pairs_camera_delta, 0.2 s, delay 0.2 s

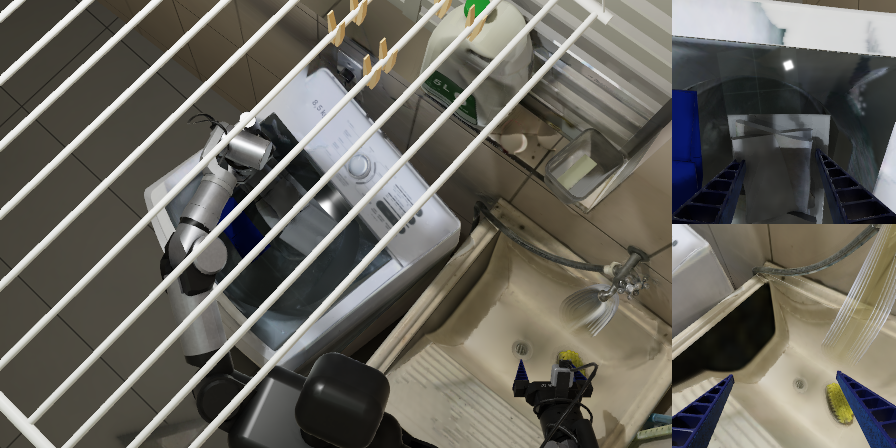R 469 312 1875, -2 -63 78, 100 1 3, 103. L -197 -137 2049, 0 7 100, 71 -70 5, 67. Camera 2201, 0 -24 -97

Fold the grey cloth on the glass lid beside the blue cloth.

L: position x=+1 y=+0 z=+0 rotation rx=-0.1 ry=+0.4 rz=-0.1 grip=+26
